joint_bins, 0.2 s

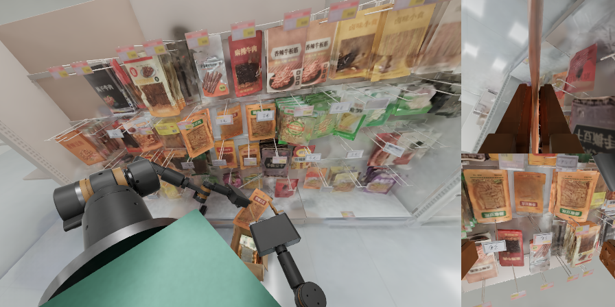R joints 111 -126 43 59 76 -9 -92, 378 270 800, 45 89 5, -89 45 -1, 72. L joints -89 -30 141 -109 18 20 98, 460 425 593, 55 -36 -75, 24 93 -27, 4. Base. Head 49 43. Camera 126 40 1356, 45 64 -62, 73 -66 -16

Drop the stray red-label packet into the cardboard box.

128 128 128 128 128 128 128 254 127 130 134 127 130 131 125 7 128 128 128 128 128
